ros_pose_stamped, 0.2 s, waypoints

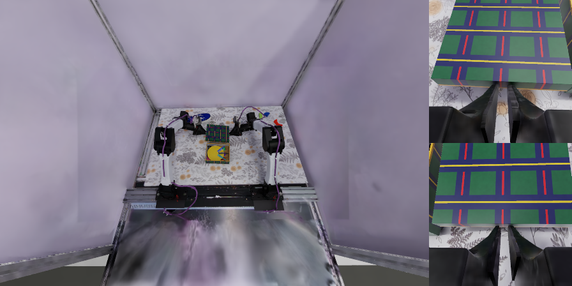R 441 -96 53, 1 94 -33, 100 -2 -4, 10. L 447 103 70, -1 -95 -32, -100 1 0, 10. Camera -169 10 958, 50 2 -86, 0 -100 -2
right_pose: {position: {x: 0.4412, y: -0.0959, z: 0.0533}, orientation: {x: -0.591, y: -0.562, z: -0.403, w: 0.416}}
right_gripper: {position: 0.0102}
left_pose: {position: {x: 0.4466, y: 0.1026, z: 0.0703}, orientation: {x: 0.570, y: -0.578, z: 0.411, w: 0.415}}
left_gripper: {position: 0.0097}

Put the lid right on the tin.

right_pose: {position: {x: 0.4367, y: -0.0851, z: 0.1130}, orientation: {x: -0.566, y: -0.570, z: -0.419, w: 0.424}}
right_gripper: {position: 0.0104}
left_pose: {position: {x: 0.4387, y: 0.0948, z: 0.1148}, orientation: {x: 0.558, y: -0.579, z: 0.412, w: 0.430}}
left_gripper: {position: 0.0101}
